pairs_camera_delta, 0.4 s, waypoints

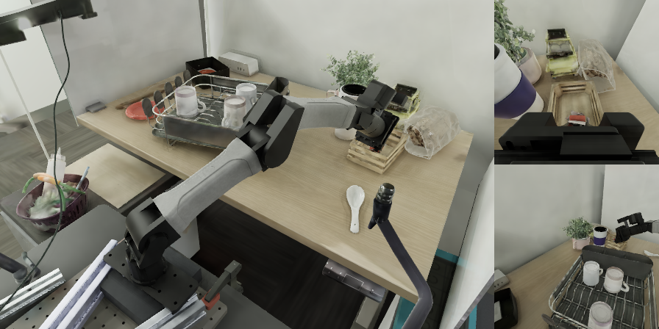R 374 -53 946, 60 10 79, 68 45 -58, 26. Camera 784, 1 -79 -61

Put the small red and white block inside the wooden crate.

position x=+1 y=+1 z=-1 grip=+15
